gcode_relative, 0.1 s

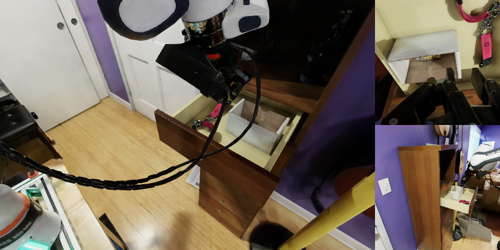R 561 -268 57, 40 -4 -92, 13 99 1, 29. Camera 225 -475 318, 49 53 -70, 71 -70 -3

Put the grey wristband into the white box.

G91 G1 X10.5 Y-2.5 Z1.5 A-0.1 B-0.7 C-0.3 S36.8
